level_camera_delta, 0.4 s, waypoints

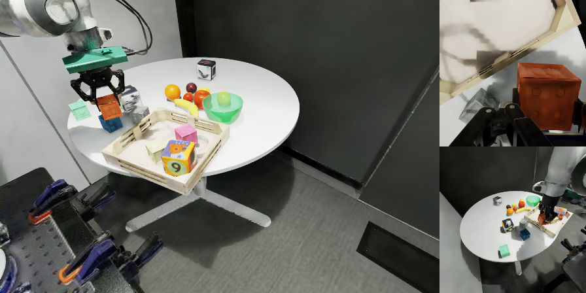R -343 339 589, 0 100 1, -85 0 -53, 48. Camera 487, -1 66 76, 100 2 0

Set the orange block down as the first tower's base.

R450579478499499501460
